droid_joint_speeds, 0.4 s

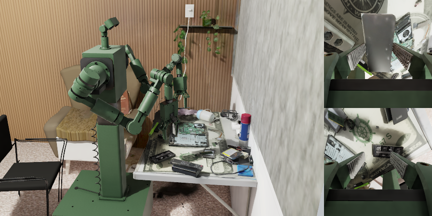R joints 144 -103 64 92 31 -136 -85, 401 -228 146, 2 17 -99, -70 -70 -13, 64. L joints -121 -112 90 -110 2 134 -65, 442 299 124, 9 -31 -95, 81 -52 25, 67. Camera 516 -1776 874, -10 93 -34, 99 10 0

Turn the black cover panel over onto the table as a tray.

[-0.23, -0.05, 0.45, 0.36, 0.32, 0.32, -0.09, 0.02, -0.06, -0.11, -0.27, -0.15, -0.32, 0.09, 0.13, 0.26]
